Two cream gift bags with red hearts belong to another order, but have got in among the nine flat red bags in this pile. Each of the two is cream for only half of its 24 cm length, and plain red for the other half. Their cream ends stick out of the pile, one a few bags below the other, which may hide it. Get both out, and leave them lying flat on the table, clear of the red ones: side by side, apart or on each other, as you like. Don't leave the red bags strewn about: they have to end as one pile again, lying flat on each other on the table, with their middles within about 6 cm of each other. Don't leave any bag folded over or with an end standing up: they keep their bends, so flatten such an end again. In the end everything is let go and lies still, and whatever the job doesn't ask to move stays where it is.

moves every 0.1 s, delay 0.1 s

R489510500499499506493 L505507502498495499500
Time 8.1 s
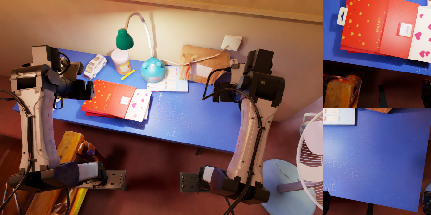C562 R556643337503586551600499496094 L422641342505590543600497494094

R477521500498499512493 L511515504497489498500
R471525501498499515500 L513520505496486497500
R464522502501499518493 L512521507496482497500
R462517504503499519493 L509519509497479497500
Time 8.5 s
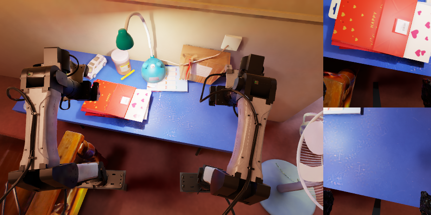C562 R551652336495590544600508497086 L426645342505592539600494500094

R463515504504500519500 L509519510497479498500
R461515505504500520493 L509521510497478498500
R460517506503500521493 L509522510497478498500
R462515506503500521500 L509520509497479498500
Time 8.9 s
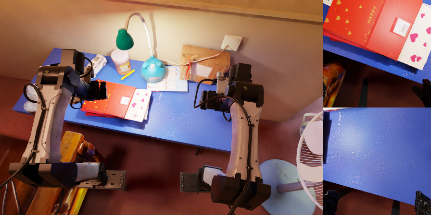C562 R541661336480589541597523497076 L431651344502594535598492517094

R461515506503500521493 L509521510497478498500
R460516506504500522493 L510522510496478498500
R461514506504499521500 L509522508496479498500
R461513507504499522492 L510522508496478498500
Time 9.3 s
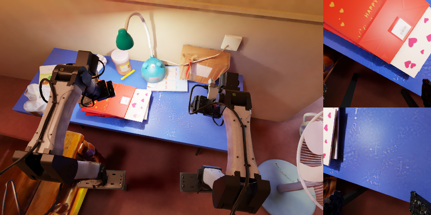C562 R530671335465585539592540495068 L436657347500595530593490534094

R460512508504499522492 L510523507496478498500
R461511507503499522500 L510522507496479499500
R460511507503499522493 L510523507496479499500
R460511508503499523493 L511524507496479499500
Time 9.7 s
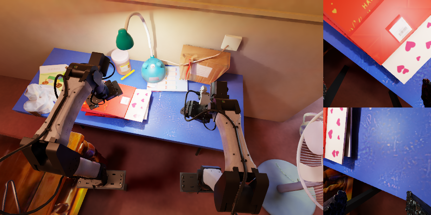C562 R520679335450579536583555494059 L441664349498597525585489551094

R462511507503499522500 L510523506496480499500
R461512508503499523493 L511524505495480499500
R460512509503499523493 L511524505495479499500
R461512509502499522500 L511523504495480499500
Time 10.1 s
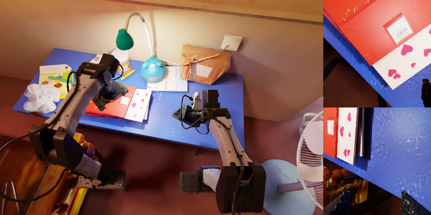C562 R510687335437569535572569493050 L445670352497598520575489565094

R461512510501499523493 L512524504495480498500
R461512511502499524493 L513524504494480498500
R462510510503498523500 L513524503494481498500
R460507511503498523495 L515524503494481497500
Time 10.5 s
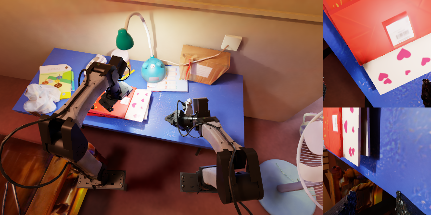C562 R499697335426559533559580489041 L449677355496599515562491578094

R458502514505498523495 L516523504494481496500
R458500514506498522500 L516522504494481496500
R457496514506499519500 L516522509494481496500
R459489516507499517500 L515519512495483496500
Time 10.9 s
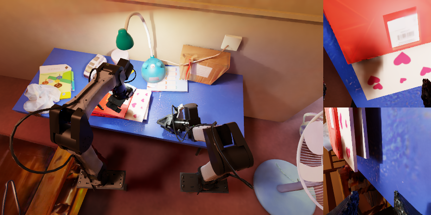C562 R488706336418548530546588485037 L453684357496600509547494588094

R462484517508499515500 L514515515497485496500
R470485517507501512500 L512512512497487496500
R481484516507502508500 L510510511497489497500
R488482516508502506500 L508508511497491497500
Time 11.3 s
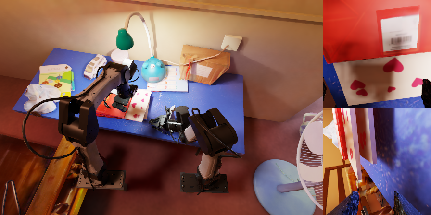C562 R479708336412539528536592486037 L456690361497600505535496594094

R493483514507502504500 L506507510497492498500
R494487511506501503500 L505506508497494498500
R495490510505501503500 L504506506497494498500
R495490509505501502500 L503506505497495498500
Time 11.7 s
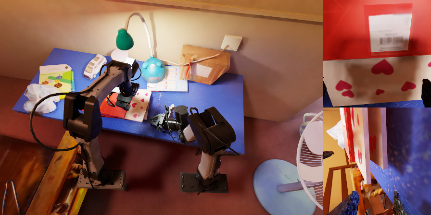C562 R477706338412536530534593488037 L457692365499600504529496596094

R496492507504501502500 L503506505497495499500
R497496504 L502505506497495499500
R499498502 L501504504497496499500
L500502501497497499500
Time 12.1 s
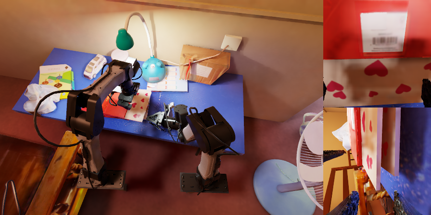C562 R476703340411533532532594491037 L459694367499600504526496597094

L499501499497497499500
L499501499497498499500
L499501499497498500500
L498501499497498500500
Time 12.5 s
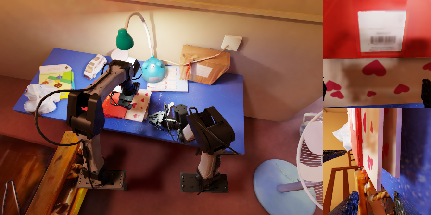C562 R476703340411533532532595492037 L459694368500600504525496597094

L498501498497498500500
L497501495497499500500
L498500494497499500500
L499500494
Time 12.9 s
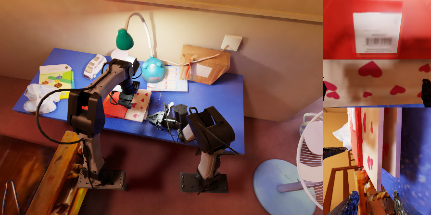C562 R476703340411533532532595492037 L459695369501600503524497597094

L499500495
L499500497
hold
hold
